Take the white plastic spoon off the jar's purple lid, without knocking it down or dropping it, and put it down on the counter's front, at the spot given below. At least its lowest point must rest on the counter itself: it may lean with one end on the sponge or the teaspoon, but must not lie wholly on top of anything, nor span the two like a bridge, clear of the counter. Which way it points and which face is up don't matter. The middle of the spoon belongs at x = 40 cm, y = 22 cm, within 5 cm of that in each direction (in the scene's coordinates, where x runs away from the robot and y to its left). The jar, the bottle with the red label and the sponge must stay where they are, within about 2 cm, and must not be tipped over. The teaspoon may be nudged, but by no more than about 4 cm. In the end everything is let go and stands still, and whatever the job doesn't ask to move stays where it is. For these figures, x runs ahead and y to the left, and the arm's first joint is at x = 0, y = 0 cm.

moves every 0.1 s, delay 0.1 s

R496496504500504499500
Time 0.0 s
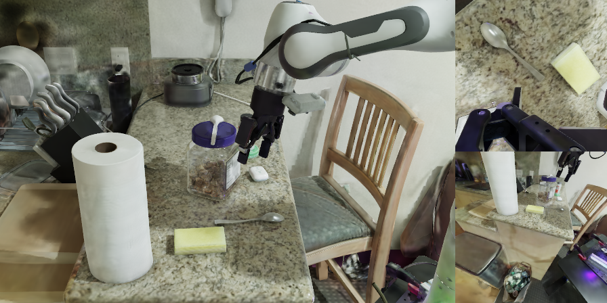C528 R514639493478596485442475422086e633556446

R493491509500508498500
R487486515500515496500
R483482521501520494500
R481483524501523492500
R481484523501525490500
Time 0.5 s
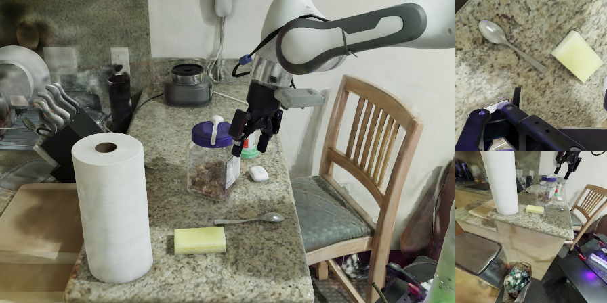C528 R511636496477597488432475431086e631555447

R482486523500526490500
R482487522500526490500
R483488522500526490500
R483488522500526490500
R483488523500527490500
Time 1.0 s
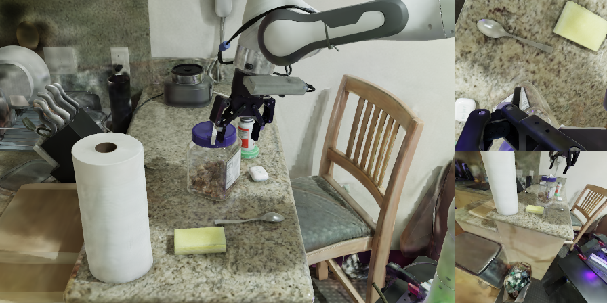C528 R505631503483598495412483457086e623555451

R483488523500527490500
R482489524500526490500
R481489524500526490500
R480491524500524491500
R481492523500521492500
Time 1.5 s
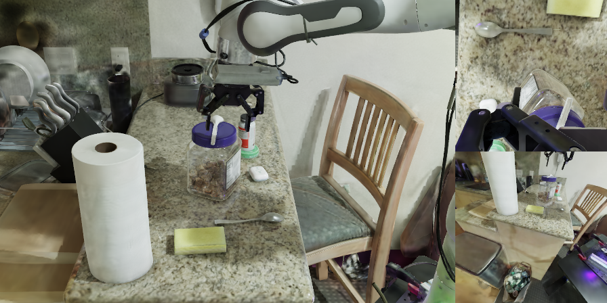C528 R500628510492600499401492487086e614556457

R486494518500515493500
R488495516500512494500
R490495514500510495500
R491495512500508496500
R493495510500507496500
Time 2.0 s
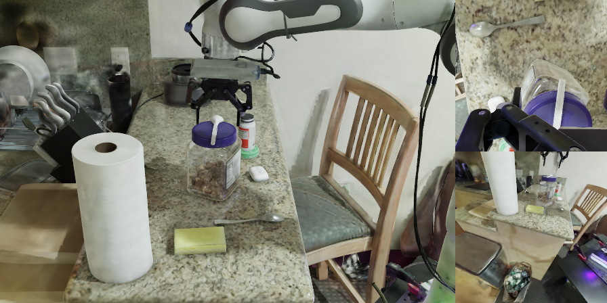C528 R495627515497600499400497504086e606558463

R494497510501505497500
R494498510501504497500
R494499510500503497500
R495498508500503497500
R497498506500502497500
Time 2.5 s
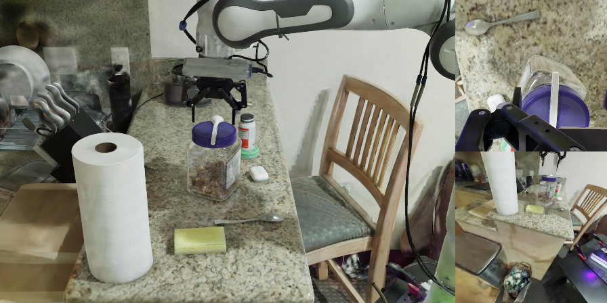C528 R493627518498600500400498509086e603560465

R499497505
R500496504
R501496503
R501496503
R500497502
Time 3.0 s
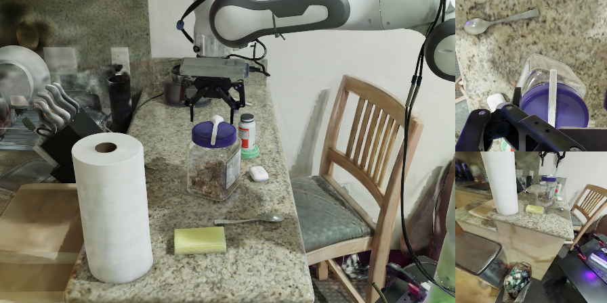C528 R492627519499600500400499509086e601560466

R500499502
hold
hold
hold
hold
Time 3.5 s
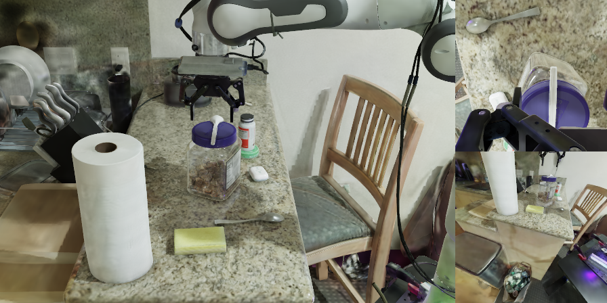C528 R492627519501600500401501510086e600561467

hold
hold
R501507498500499501488
R501515497500499500488
R501523497500498501478
R500528497501497501487
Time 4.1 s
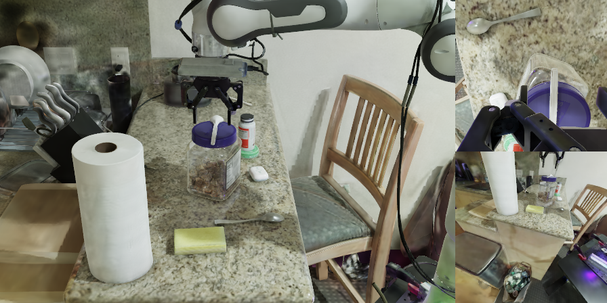C528 R492628519501600499401501510074e600561467

R500529499501497502475
R500527500501497502485
R500523500501497502481
R500520501501497502489
R500515501501497502500
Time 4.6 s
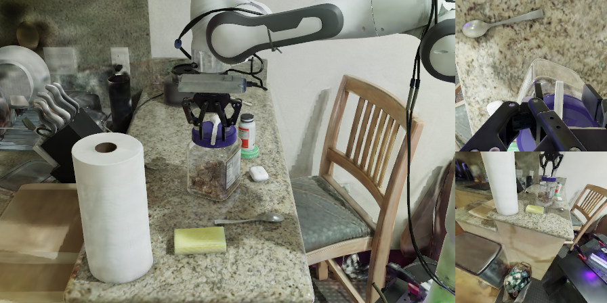C528 R493637518502600499400502510045e600561467

R500513501501497502500
R500509501501497503460
R499507502501497503460
R499505502501497503461
R500504501501497502471
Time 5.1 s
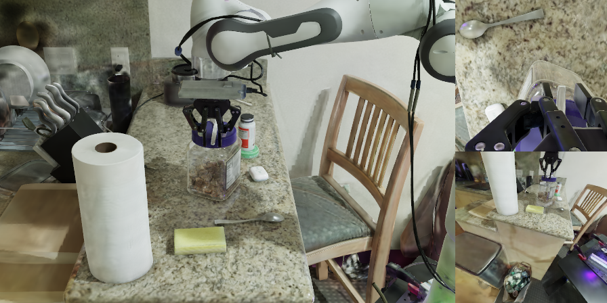C528 R493640518502600499400502509030e600561467

R500503501501497502480
R500503501501497502489
R501503501501498502492
R502503500501498501492
R504502500501499501492
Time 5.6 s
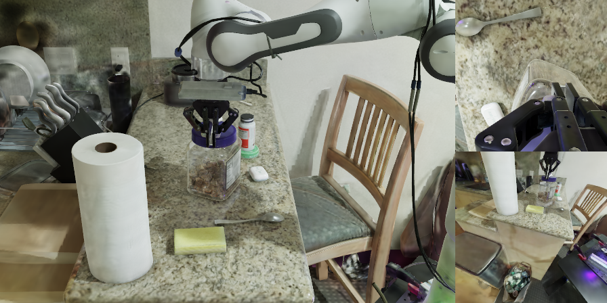C528 R492640518500600500400501508008e600561467

R504502500
R504502500
R503502500
R502502500
R501498500
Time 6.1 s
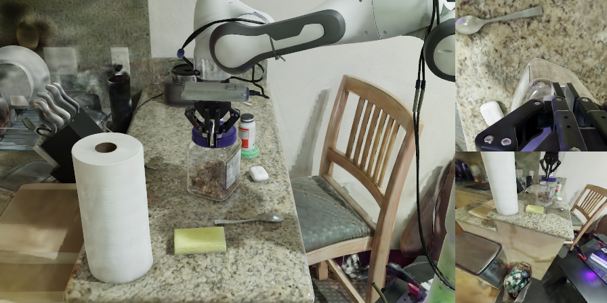C528 R492640518499600501400499507008e601560466

R501494500
R500485500
R500476499
R500469499
R499464498
R498470498
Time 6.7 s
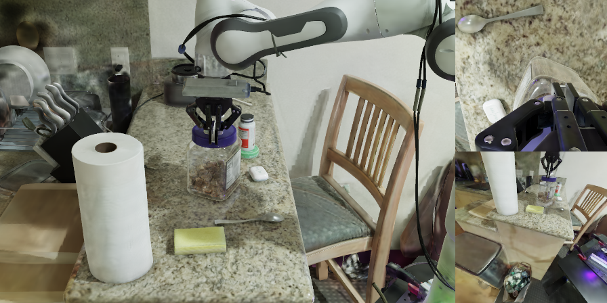C528 R493638519500600501400499507008e602560466

R497478498
R497485498
R497489498
R497490498
R496490498
